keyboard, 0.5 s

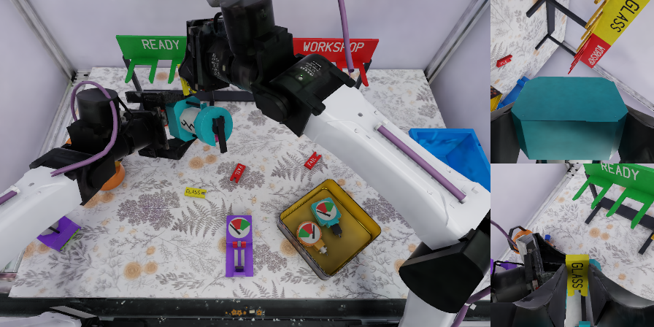R -96 365 401, -68 30 67, 74 31 60, 21. L -118 485 389, 48 45 75, -11 -82 56, 82. Camera 708, 0 87 50, 100 -1 0

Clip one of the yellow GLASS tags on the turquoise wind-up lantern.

R> d4 f10 s7 x21 L> x41
